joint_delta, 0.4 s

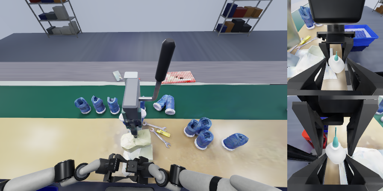R joints -61 58 -111 -99 32 -26 -17, 246 -79 86, 2 82 -57, 100 -3 -1, 44. L joints -20 57 -67 -130 12 12 -27, 246 -70 118, -3 -87 -50, -100 4 0, 57. Camera 172 -161 739, 65 3 -76, 2 -100 -2

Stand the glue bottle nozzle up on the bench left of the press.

R500500500500500500500456 L500500500500501500501443
